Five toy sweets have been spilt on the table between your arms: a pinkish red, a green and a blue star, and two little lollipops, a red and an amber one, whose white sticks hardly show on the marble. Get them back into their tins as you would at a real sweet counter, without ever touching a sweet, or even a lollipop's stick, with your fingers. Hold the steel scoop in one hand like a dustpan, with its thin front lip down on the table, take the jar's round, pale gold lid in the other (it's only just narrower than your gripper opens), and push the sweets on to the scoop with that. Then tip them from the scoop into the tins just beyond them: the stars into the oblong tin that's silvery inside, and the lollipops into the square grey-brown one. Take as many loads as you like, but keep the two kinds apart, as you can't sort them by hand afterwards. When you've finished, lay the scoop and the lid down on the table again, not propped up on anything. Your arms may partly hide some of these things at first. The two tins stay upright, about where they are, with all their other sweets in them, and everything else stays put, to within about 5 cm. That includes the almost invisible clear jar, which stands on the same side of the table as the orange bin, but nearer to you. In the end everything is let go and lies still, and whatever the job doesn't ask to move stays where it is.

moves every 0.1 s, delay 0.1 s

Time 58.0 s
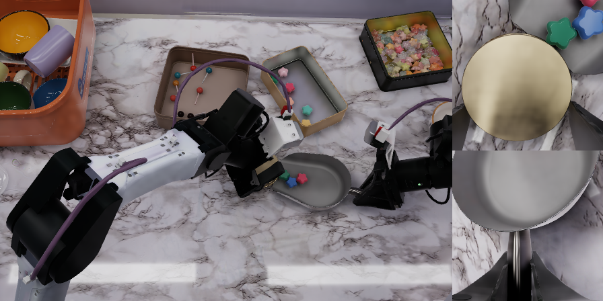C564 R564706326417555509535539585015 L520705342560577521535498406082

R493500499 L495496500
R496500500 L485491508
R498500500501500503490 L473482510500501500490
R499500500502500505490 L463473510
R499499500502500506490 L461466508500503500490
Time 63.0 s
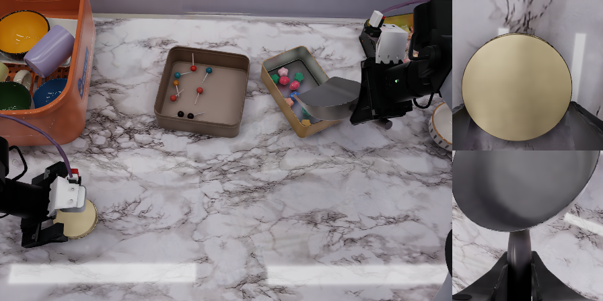C564 R562674353460586532591534524015 L429707316564577506510499400082

R504491512498502493490 L502499497
R503493510498502493490
R503492509497503493490
R503491513498503493490
R503492512499503494490
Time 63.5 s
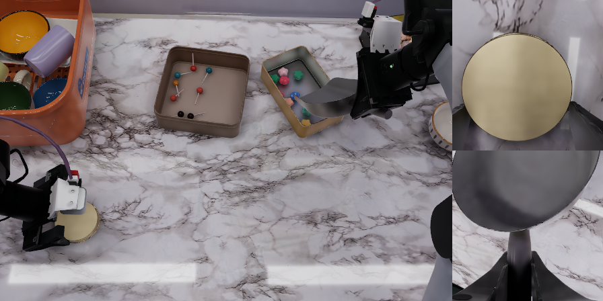C564 R561671356464590525592531522015 L429707315565576504510497401082

R504496508500502495490
R505497506501502496490
R505497507503502496490
R505497510504502496490
R505497511505502496490
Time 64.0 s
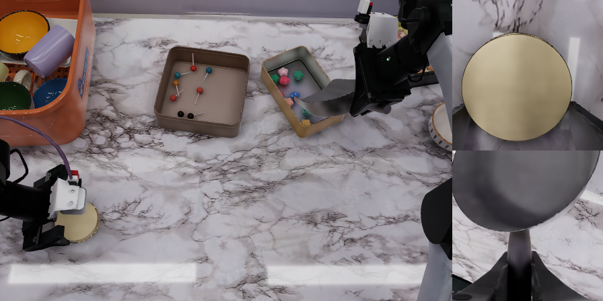C564 R561671355465592521593531521015 L429707315565576504510497401082

R505497512505502497490
R504497511505502497490
R503498510505502498490
R502499508504501499490
R501500505
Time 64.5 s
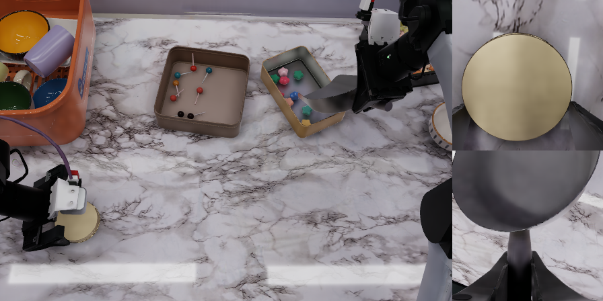C564 R562670357469592525594527520015 L429707315565576504510497401082

R500500502
hold
hold
R500501497
R500501497
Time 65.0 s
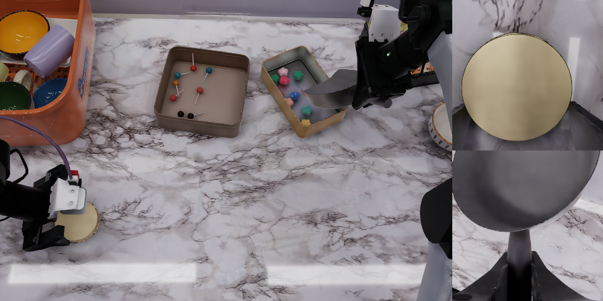C564 R562670358469591526594526520015 L429707315565576504510497401082

R500500497
R500499498
R500498498
R500498498
R500498498
R500497499
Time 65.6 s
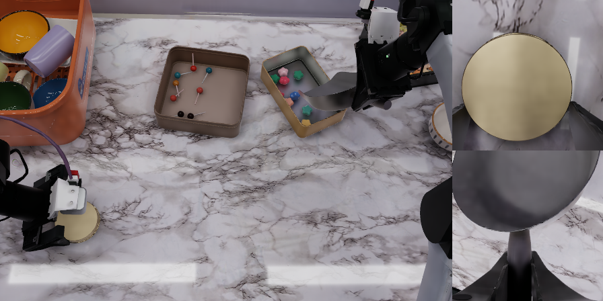C564 R562671358469592525594526520015 L429707315565576504510497401082

R500497499
R500497499
R500497499
R500497499
R500497499
R501492496504500502490 L500500500
R502486493507500504490 L500501500
R504482488512500507490 L500501500500500500514
R505477488518499510490
R506481487521498511490
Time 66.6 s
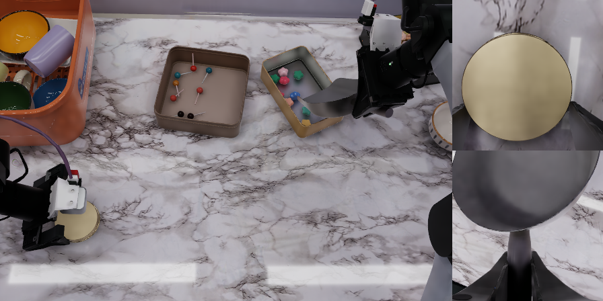C564 R563669351465589528593530520015 L429707315565576505510498401083

R505487487523497511490
R501496487522495511490 L498502500
R498503486522494510490 L497502500500499500500
R498508484522492510490 L494503500499497500500
R497510481522491510490 L491503500499496500500
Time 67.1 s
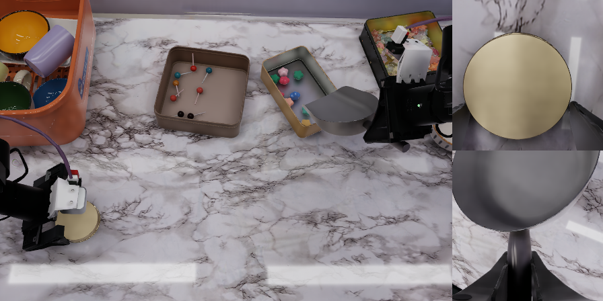C564 R564670337453577543588537529015 L429707315564576505510498401083

R497504491519492508490 L492503499499496500500
R496505491519492508490 L488502499499494500500
R495508490520491509490 L487502499499493500500
R496512487517491508490 L487502498499494500500
R496514483516491508490 L488501498499494500500
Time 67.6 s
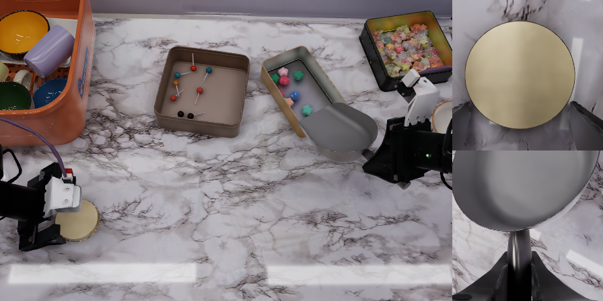C564 R564676327445567550583540538015 L426707316564576509515499401083

R495513485517490508490 L490499497499495500500
R495517483516490508490 L491499497499495500500
R494522480513490507490 L491497497499495500500
R493523482513489506490 L491496497499495500500
R493525481512489505490 L492496497498496499500
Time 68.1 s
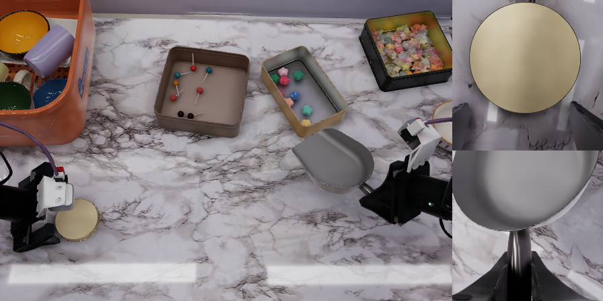C564 R563684316437557553577541548015 L423706316563576512519500402083

R493529480510490504490 L494497496498497499500
R493529481508490503490 L496497496497497499500
R494522488507491503490 L498499495497498499500
R495521494507493503490 L499499494497498499500
R496520499507494503490 L499499495497498499500
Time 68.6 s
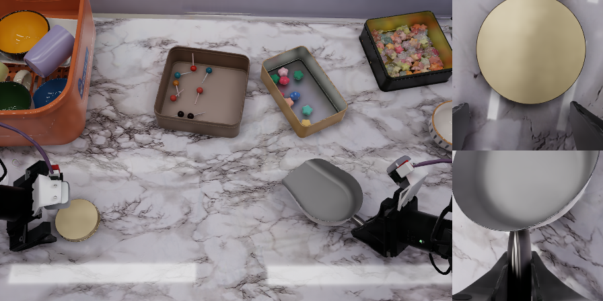C564 R561695308432554550573540556015 L422706316563577514521500402083

R496521499505495503490 L499499495497498499500
R497520501503496503490 L499499495497499499500
R498516503503497503490 L499499496
R498514504503498503490 L499500498
R497513503503498503490
